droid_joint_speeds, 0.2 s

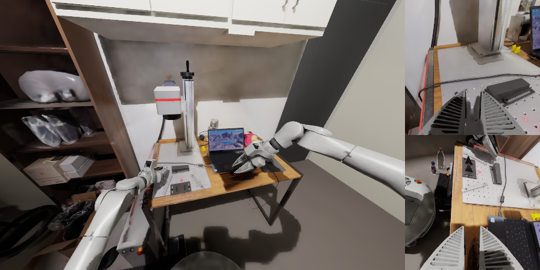R joints -12 -70 -42 -109 13 -10 66, 523 -162 161, 19 55 -82, 93 17 33, 27. L joints 63 16 -8 -119 -10 47 -11, 611 288 70, 85 -11 -51, -15 -99 -4, 27. Base. Camera 44 24 656, 87 1 -50, 1 -100 0

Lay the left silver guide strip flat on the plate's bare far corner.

[0.00, 0.00, 0.00, 0.00, 0.00, 0.00, 0.00, 0.77, 0.84, 0.07, 0.15, -0.91, -0.50, 0.16, 0.88, 0.77, 0.000, 0.000, 0.00]
